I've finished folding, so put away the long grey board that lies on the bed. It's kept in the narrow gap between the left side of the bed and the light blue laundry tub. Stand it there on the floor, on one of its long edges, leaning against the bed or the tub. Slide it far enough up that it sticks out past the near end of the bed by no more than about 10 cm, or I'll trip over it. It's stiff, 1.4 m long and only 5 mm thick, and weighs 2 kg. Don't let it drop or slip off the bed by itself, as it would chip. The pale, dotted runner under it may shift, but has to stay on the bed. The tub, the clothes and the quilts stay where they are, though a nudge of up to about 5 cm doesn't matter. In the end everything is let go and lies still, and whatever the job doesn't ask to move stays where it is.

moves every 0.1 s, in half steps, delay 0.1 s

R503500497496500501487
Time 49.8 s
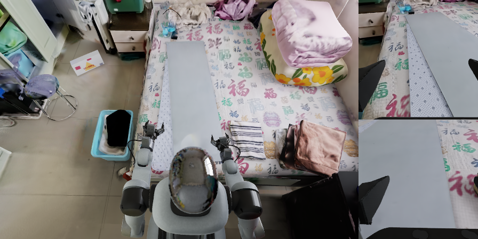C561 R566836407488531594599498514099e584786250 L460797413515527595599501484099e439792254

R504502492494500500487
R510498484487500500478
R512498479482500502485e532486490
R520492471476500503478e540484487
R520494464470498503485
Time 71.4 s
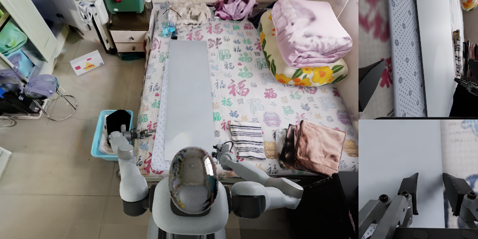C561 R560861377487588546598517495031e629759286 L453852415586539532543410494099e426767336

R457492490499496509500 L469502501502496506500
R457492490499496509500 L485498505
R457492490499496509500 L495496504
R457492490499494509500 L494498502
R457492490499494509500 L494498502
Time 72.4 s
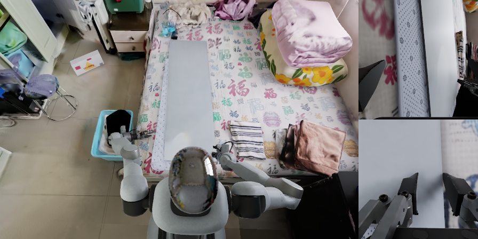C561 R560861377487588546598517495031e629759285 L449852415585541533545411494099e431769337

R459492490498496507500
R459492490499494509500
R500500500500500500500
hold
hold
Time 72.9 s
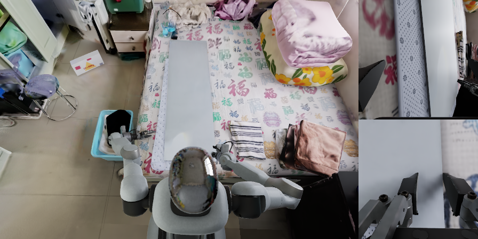C561 R560861377487588546598517495031e629759286 L449852415585541533545411494099e431769337

R496498499
R496498499
R496498499
R496498499
R496498499
R496498499
R496498499
R496498499
R496498499 Le496500499
R496498499 L498504501e484498497
R496498499 L496508501e468494491
R496498499 L496508501e452490486
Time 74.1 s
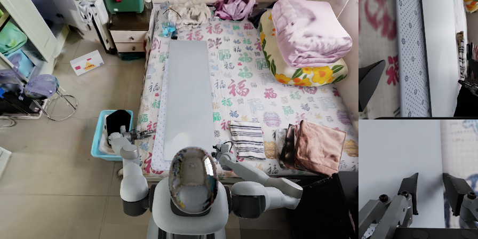C561 R560861377487588546598517495031e629759286 L448853416584542534546411495099e429768336

R496498499 L501508497e442488483
R496498499 L505504496499500498500e436484478
R496498499 L509500495e429480474
R496498499 L506496494e400468462
R496498499 L503496484499502503500e357448451
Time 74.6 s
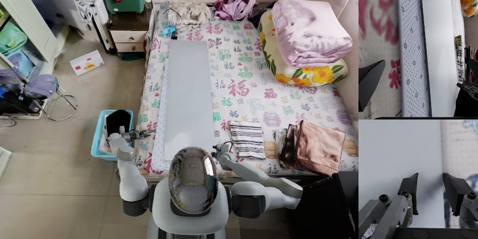C561 R560861377487588546598517495031e629759286 L447852417584539538544410496099e424771331

R496498499 L505490477e319422444
R496498499 L525476473501506504500e292396446
R496498499 L535466470499506504500e272368450
R496498499 L525472467496502508500e257342461
R496498499 L513466475494496508500e248326466
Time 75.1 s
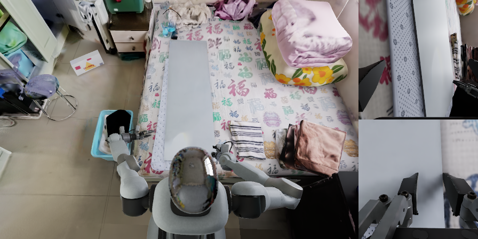C561 R560861377487588546598517495031e629759286 L448849414586538535543410492099e424776325

R496498499 L516456478494492506500e243318462
R496498499 L520454477494492506500e240316460
R496498499 L518454478494492506500e240316460
R496498499 L518454478494492506500e240316460
R496498499 L518454478494492506500e240316460
R496498499 L520454477494492506500e240316460
R496498499 L520454477494492506500e240316460
R496498499 L520454477494492506500e240316460
R496498499 L520454477494492506500e240316460
R496498499 L520454477494492506500e240316460
R496498499 L520454477494492506500e240316460
R496498499 L520454477494492506500e240316460
R496498499 L520454477494492506500e240316460
R496498499 L520454477494492506500e240316460
R496498499 L520454477494492506500e240316460
R496498499 L520454477494492506500e240316460
R496498499 L494500508500500500500
R496498499 L489500518
R496498499 L484500524
R496498499 L490502520
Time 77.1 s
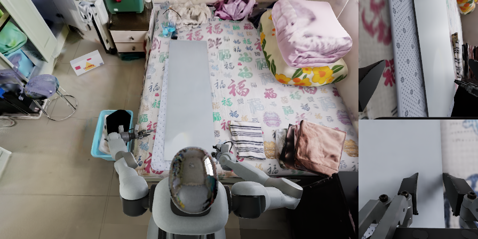C561 R560861377487588546598517495031e629759286 L445849418585539536544411491099e420770330

R496498499 L502504506
R496498499 L506508498
R496498499 L506504498
R496498499 L507504496
R496498499 L513506489499500498500
R496498499 L520506485500498500500
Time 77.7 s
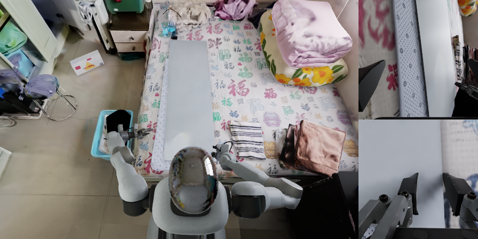C561 R560861377487588546598517495031e629759286 L445849418585539536544411492099e415762335

R496498499 L527506479498496501500
R496498499 L526496477496494499500e425416513
R496498499 L530506468495496497500e441460485
R496498499 L521492493500494494500
R496498499 L518490498
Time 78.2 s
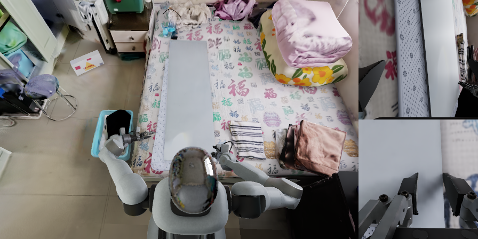C561 R560861377487588546598517495031e629759286 L450851413583540538545411494099e405749338

R496498499 L513498494
R496498499 L510500491500498500500
R496498499 L508500491e481488491
R496498499 L509498495500498500500e481490491
R496498499 L510498497
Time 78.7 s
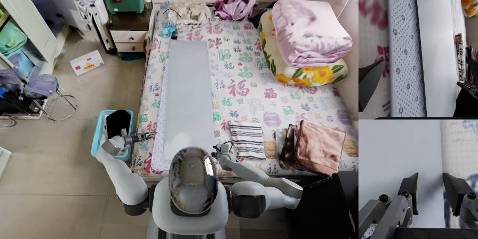C561 R560861377487588546598517495031e629759286 L452851411583541539546411495099e403747337

R496498499 L507500496
R496498499
R496498499
R496498499
R496498499
R496498499
R496498499
R496498499
R496498499
R496498499
R496498499
R496498499
R496498499
R496498499 L500502500
R496498499 L502504499
R496498499 L504510499
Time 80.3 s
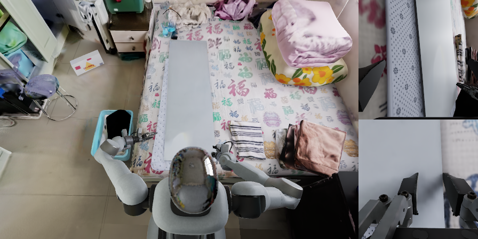C561 R560861377487588546598517495031e629759286 L452851411583540539546411495099e402747337

R496498499 L508516498
R496498499 L508512500
R496498499 L506508500
R496498499 L504510501
R496498499 L506510498
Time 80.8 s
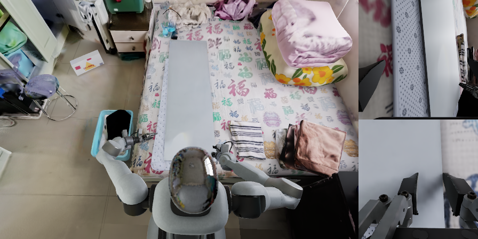C561 R560861377487588546598517495031e629759286 L453854411582541539546411495099e404750336

R496498499 L506508500
R496498499 L504504501
R496498499 L506502498
R496498499 L508502498
R496498499 L506502498
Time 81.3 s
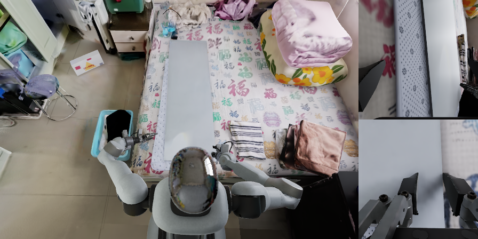C561 R560861377487588546598517495031e629759286 L453855412583540540546411495099e405751336

R496498499 L505502496
R496498499 L505502496
R496498499 L505502496
R496498499 L503502497
R496498499 L503502497
R496498499 L503502497
R496498499 L503502497
R496498499 L503502497
R496498499
R496498499
R496498499
R496498499
R496498499
R496498499
R496498499 L502504499
R496498499 L502506499
R496498499 L502508499
R496498499 L502510499
R496498499 L503510497
R496498499 L503510495
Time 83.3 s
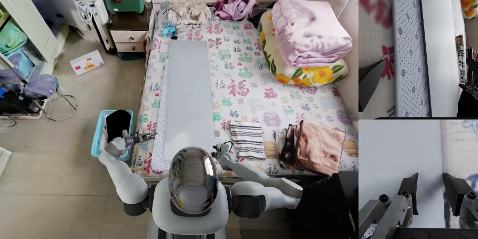C561 R560861377487588546598517495031e629759286 L453855412583539540545411494099e406752336

R496498499 L503510495
R496498499 L503510495
R496498499 L503510495
R496498499 L503510495
R496498499 L503510495
R496498499 L503510495
R496498499 L503510495
R496498499 L503510495
R496498499 L503510495
R496498499 L503510495
R496498499 L503510495
R494498500 L503508495
R493498498501498502500 L503506495
R489496497499496504500 L503504495
R484494497500494506500 L503502495
R478492496500494506500 L503502495
R474492498500494506500 L500504494
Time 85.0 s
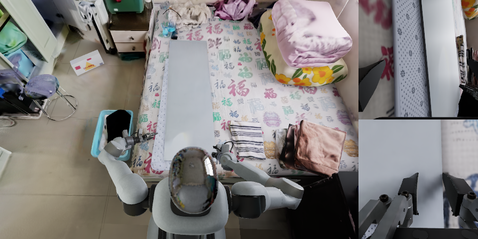C561 R560861377485588545598518497031e629758285 L453854412583540540545411495099e405751336

R467492496500494506500 L498504494
R463492495500496506500 L498504494
R456492493500498506500 L498504494
R450492493500498508500 L498504494
R443490493500498508500 L498504494
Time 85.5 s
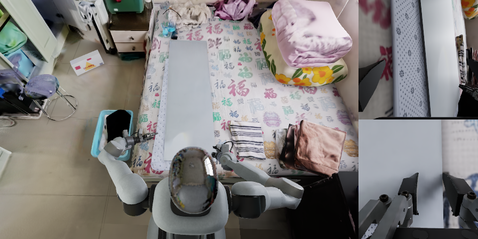C561 R559861377486588545599517497031e629759286 L454854412583540540545411494099e405751336

R437490493500498508500 L499504496
R431490493501498510500 L499504496
R424490492500496513500 L499504496
R420490492500496513500 L499504496
R417490490500496513500 L499504496
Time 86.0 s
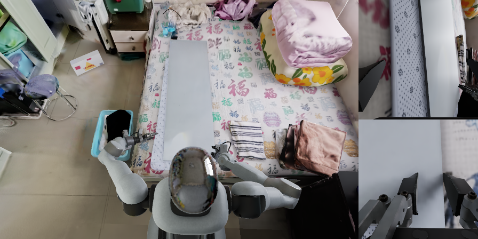C561 R558861377489588546599515494032e627761286 L454854412583540540545411494099e405751336

R413490492500496513500 L497504497
R413492492500496513500 L499504496
R413492492500496515500 L499504496e492500494
R500500500500500500500 L500500500
R500500500
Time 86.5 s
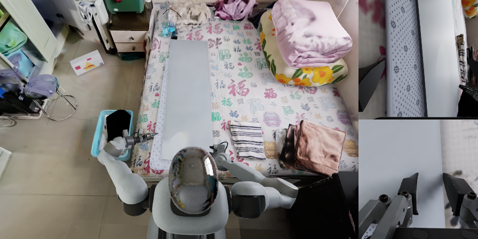C561 R555861377491588546599514493031e625763287 L454854412583540539546411494099e405751336

R504500499
R504500499
hold
hold
hold
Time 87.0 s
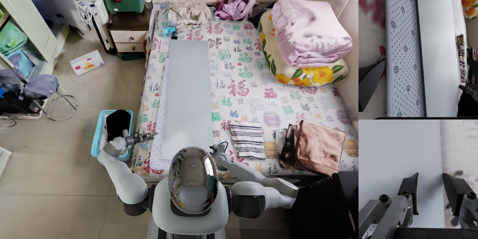C561 R555861377490588546599515493031e627761286 L454854412583540539546411494099e405751336

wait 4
R504498501500498506504
R507498502499498511500
R512494505500496521513
R513490508503494529511
R521486514504498532520
R514480519505500536515
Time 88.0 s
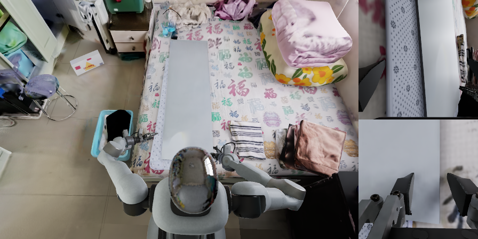C561 R556861375470585544594535497047e631756283 L454854412583540539546411494099e405751336

R511480515506502538523
R509482514504502539516
R507482515504502539524
R507480517503502537516
R507482515503502537520
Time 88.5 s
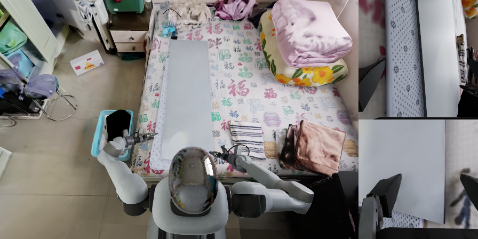C561 R556857376442568545576566498081e634752280 L454854412583540539546411494099e405751336

R505480515504502539513
R503486516503502537513
R505488517505502536508e477534501
R504494518504502532500e474538504
R507500515501504525500
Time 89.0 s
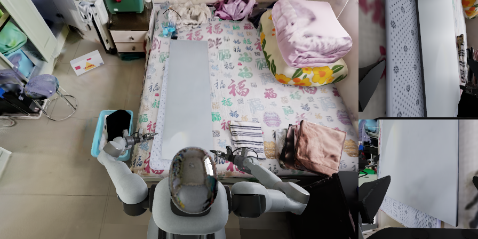C561 R555854376423545546549587498098e631756280 L454854412583540539546411494099e405751336

R505500515503502516500
R504502511502502508500
R503504510
R504504505
R504504505
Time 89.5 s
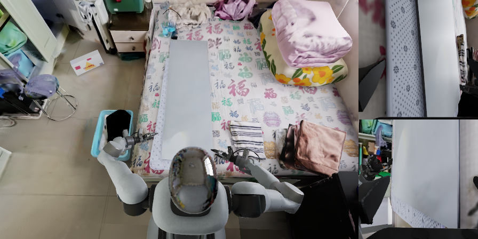C561 R555853378420537547542591498098e628760281 L454854412583540539546411494099e405751336

R503504503
R503504503
R503504503
R503504503
R503504503
R503504503
R503504503
R503504503
R503504503
R503504503
R501502504
R499502504
R493500504
R487500504
R478500503
R473500500
R468498499
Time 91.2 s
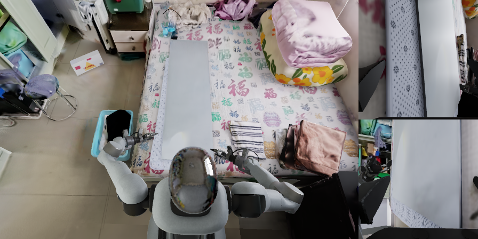C561 R554853379421538548543590498098e628760281 L454854412583540539546411494099e405751336

R465498496
R467496496501498504500
R472492496
R480488498502498506500
R487484500502498508500
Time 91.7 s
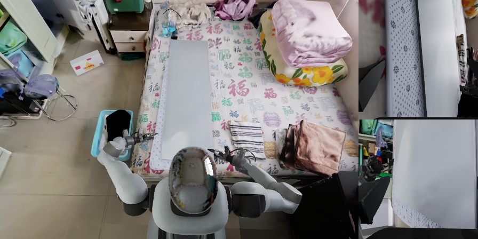C561 R549853378420537548541591498098e627762281 L454854412583540539546411494099e405751336

R489478504503498510500
R497474509503500510500
R497470509504500511500
R497468511504500511500
R498470513504500511500e504494511
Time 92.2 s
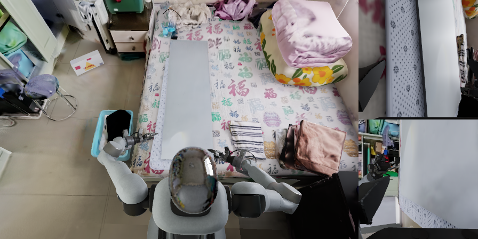C561 R549851377417531547534594497099e627762281 L454854412583540539546411494099e405751336

R498468513505500509500e506492513
R498472513506500506500
R498474515506500505500
R497476516506500505500
R495476516506500505500
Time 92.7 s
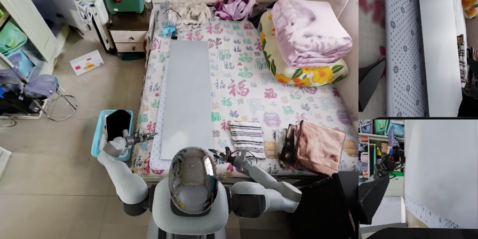C561 R549849376416529547531595497099e627761282 L454854412583540539546411494099e405751336

R495478516505500503500
R495478516
R494480514
R494480514
R495482512
R497486509
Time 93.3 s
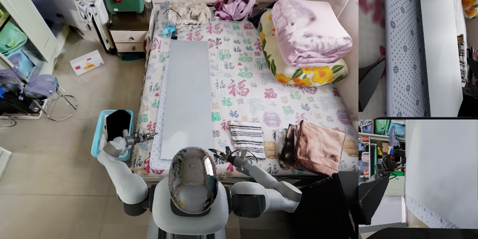C561 R549848377416528547531595499100e627761282 L454854412583540539546411494099e405751336

R497492505
R499496504
R499498504
hold
hold
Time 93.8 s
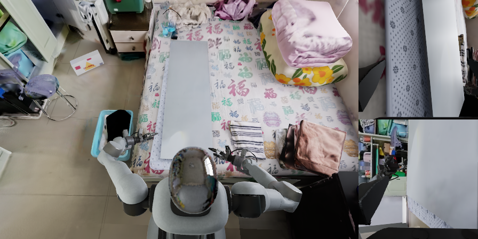C561 R549847378416527547530595499100e627761282 L454854412583540539546411494099e405751336

hold
hold
hold
hold
hold
